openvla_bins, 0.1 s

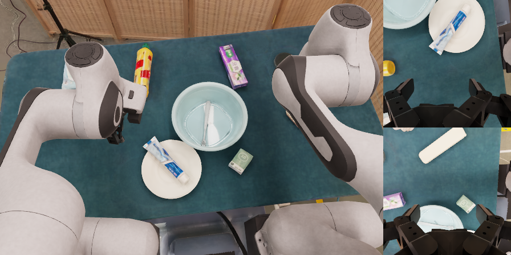R 274 -76 845, -1 37 93, 5 93 -37, 85. L -188 -8 867, 2 39 92, -14 91 -38, 85. Camera 1065, 0 -37 -93

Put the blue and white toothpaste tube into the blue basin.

128 128 128 128 128 128 255 142 138 141 128 138 149 255
